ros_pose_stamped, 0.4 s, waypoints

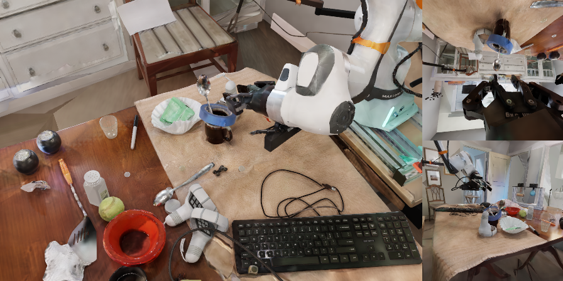R 466 -65 232, 20 -87 -44, 97 23 0, 45. Camera 875 627 966, -29 -59 -75, -90 44 0
pose: {position: {x: 0.4662, y: -0.0653, z: 0.2316}, orientation: {x: 0.528, y: 0.666, z: -0.328, w: 0.413}}
gripper: {position: 0.0448}

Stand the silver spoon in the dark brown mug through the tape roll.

pose: {position: {x: 0.4663, y: -0.0648, z: 0.2331}, orientation: {x: 0.527, y: 0.665, z: -0.330, w: 0.414}}
